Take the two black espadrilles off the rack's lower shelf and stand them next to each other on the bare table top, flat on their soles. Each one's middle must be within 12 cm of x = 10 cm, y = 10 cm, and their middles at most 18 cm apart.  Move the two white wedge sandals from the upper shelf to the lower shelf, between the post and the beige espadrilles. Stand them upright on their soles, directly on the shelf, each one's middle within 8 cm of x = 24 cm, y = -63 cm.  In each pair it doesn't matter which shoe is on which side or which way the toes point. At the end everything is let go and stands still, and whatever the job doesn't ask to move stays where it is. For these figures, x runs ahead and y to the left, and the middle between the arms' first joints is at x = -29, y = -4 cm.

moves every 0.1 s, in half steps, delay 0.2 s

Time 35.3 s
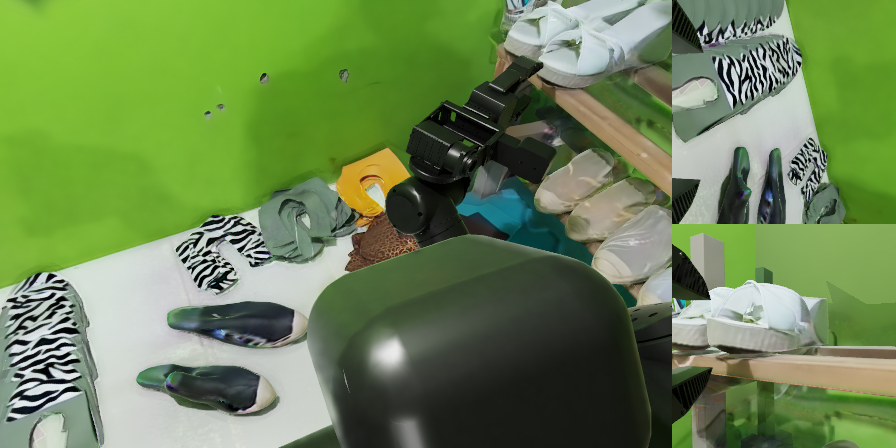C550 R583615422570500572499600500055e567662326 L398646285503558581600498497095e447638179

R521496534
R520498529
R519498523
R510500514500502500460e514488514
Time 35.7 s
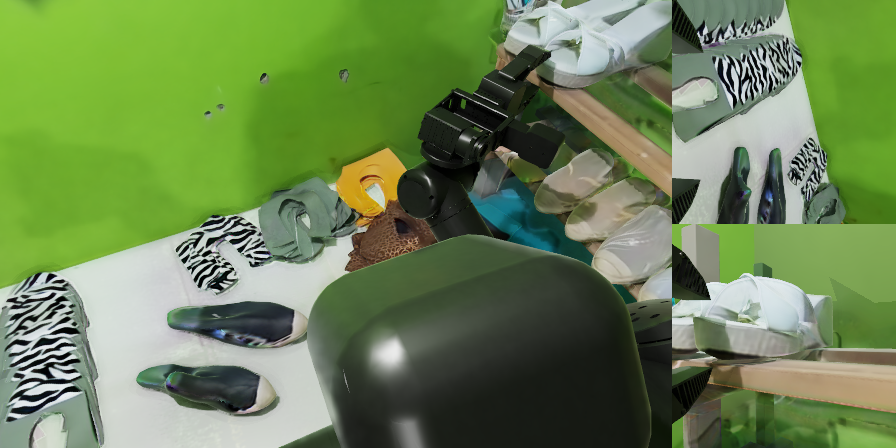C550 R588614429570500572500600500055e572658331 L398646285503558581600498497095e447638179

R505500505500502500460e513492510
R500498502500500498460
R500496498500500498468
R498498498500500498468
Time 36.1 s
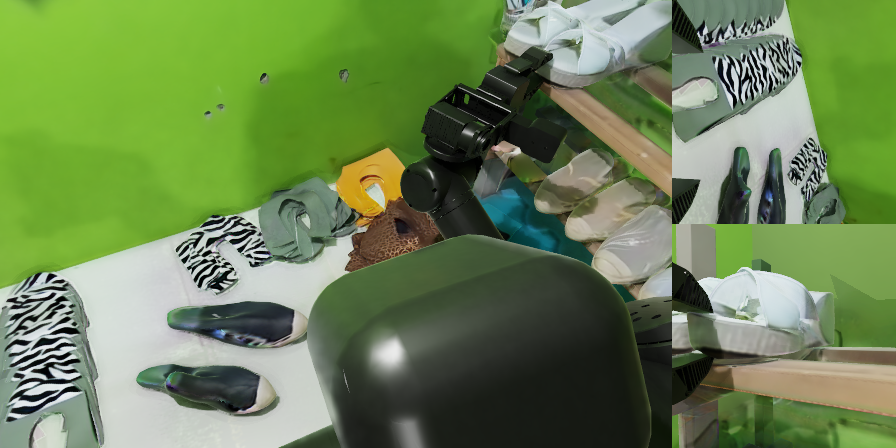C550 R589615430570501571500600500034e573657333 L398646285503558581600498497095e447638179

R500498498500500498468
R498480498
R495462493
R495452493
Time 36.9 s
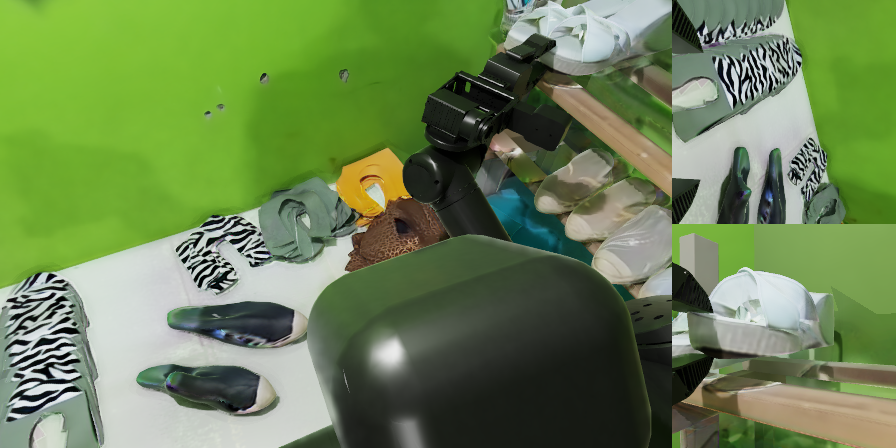C550 R588608429570501571500600499034e572656335 L398646285503558581600498497095e447638179

R500492498
R500494498
R500494498
R500494500
R500496500
hold
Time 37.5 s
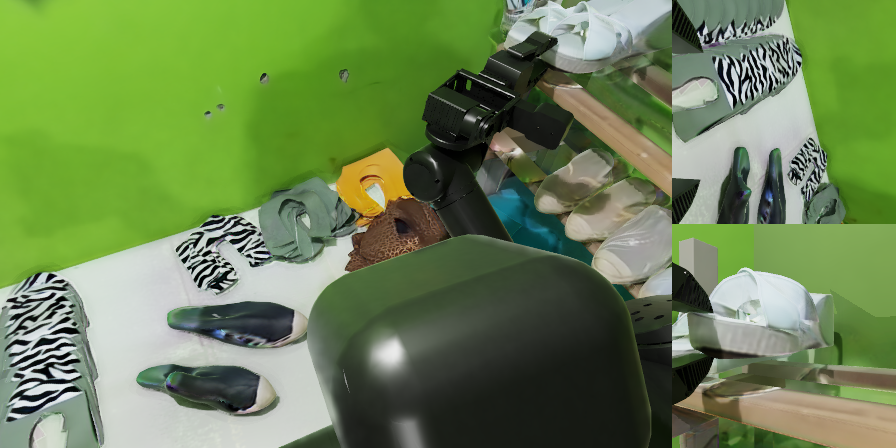C550 R588607429570500571500600499034e572656335 L398646285503558581600498497095e447638179

hold
hold
R483502481
R463506462
R435512451
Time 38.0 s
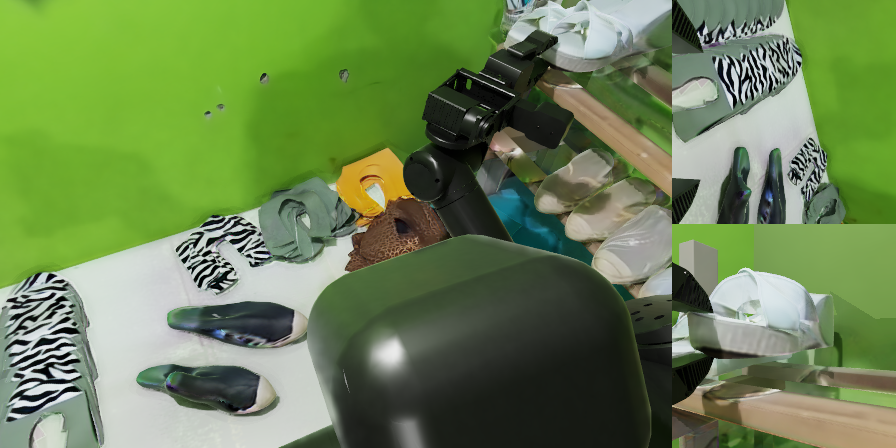C550 R586606426571499571501600500034e570657333 L398646285503558581600498497095e447638179

R417512449
R401508446500494502490e425516460
R397506444500492502490e428514458
R404506428498482502490
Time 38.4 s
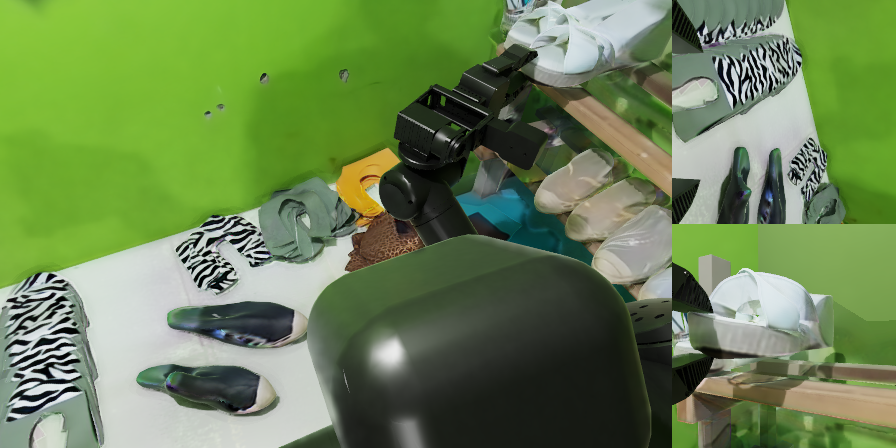C550 R572607416570499571501600501034e564660328 L398646285503558581600498497095e447638179

R412504415498472502490
R416504404500466502490
R416506404500462500490
R407514423500460500490
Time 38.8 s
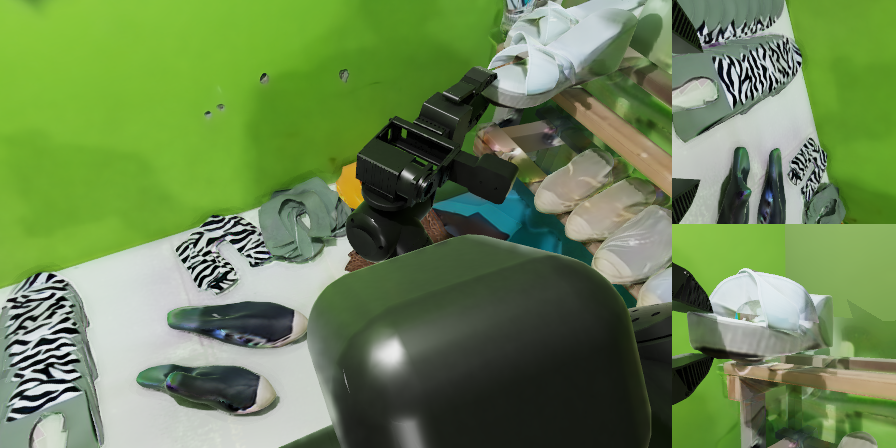C550 R552607398555500584500600500034e559665317 L398646285503558581600498497095e447638179

R398520442498458502490
R411558474495466503490
R430592495493476505490
R459622516489490506490
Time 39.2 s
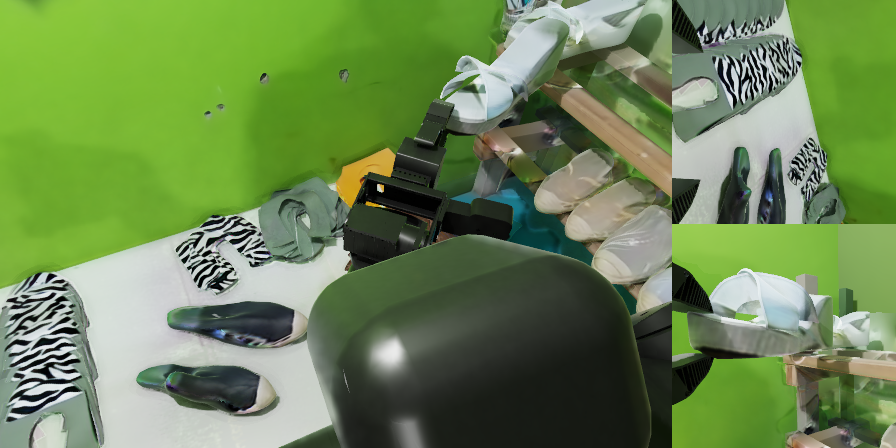C550 R535614389533501595497600499034e561670308 L398646285503558581600498497095e447638179

R480626525489498506490e505512466
R502622541489504506490e505506483
R515618549489508506490
R544580568493514505490
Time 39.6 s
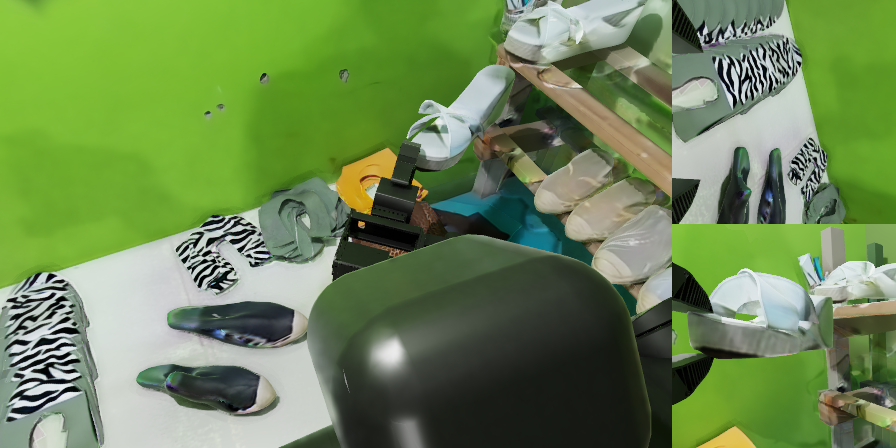C550 R531636394530509595492599493034e562671306 L398646285503558581600498497095e447638179

R562546581495520503490
R576514587498524502490
R576506587498524500490
R576504585502522498490
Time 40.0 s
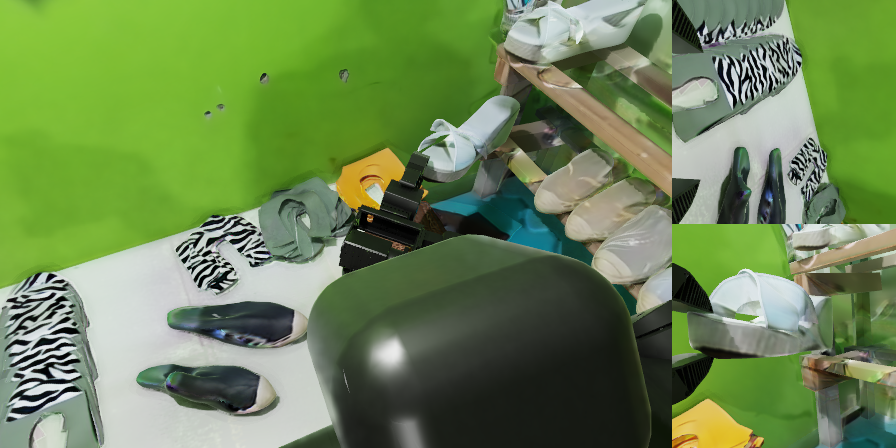C550 R544648411543514589487599490034e563668314 L398646285503558581600498497095e447638179

R570510582503520496490
R563516577503520494490
R559516576503518492490
R553518573504516490490e476468539
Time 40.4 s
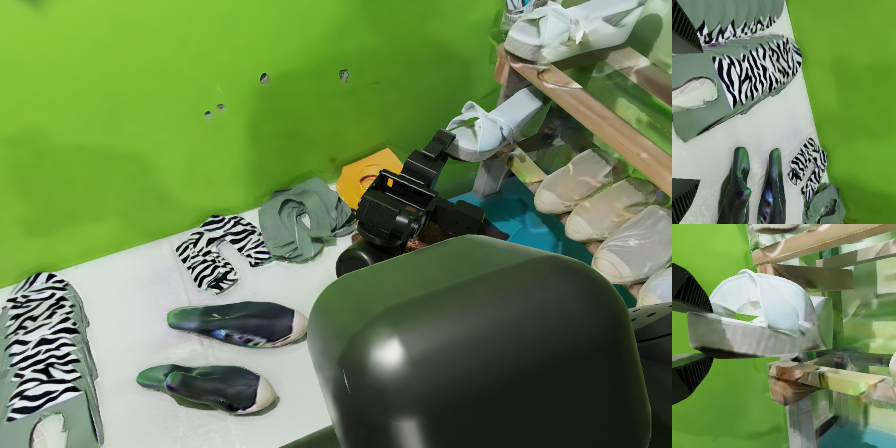C550 R556650425554512583487599494034e562663324 L398646285503558581600498497095e447638179

R552518571504516490490e461468528
R541532559501514492490
R538534553504512488490
R529536545504510488490
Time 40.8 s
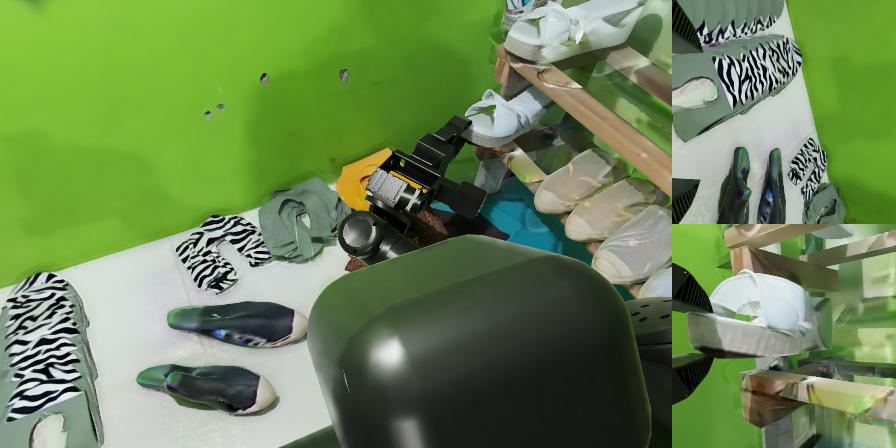C550 R567654440563506577494600498034e557656331 L398646285503558581600498497095e447638179

R528536539501508492490
R526526530501506496490
R525516524
R519510521498504498490
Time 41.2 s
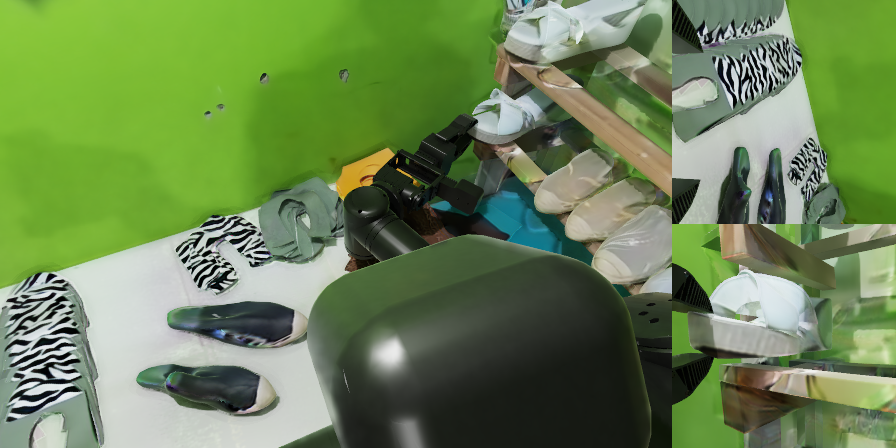C550 R573661448567500574500600501033e552650335 L398646285503558581600498497095e447638179

R519512519
R511508510498502500532
R504506501500502500532
R500506498500500502528
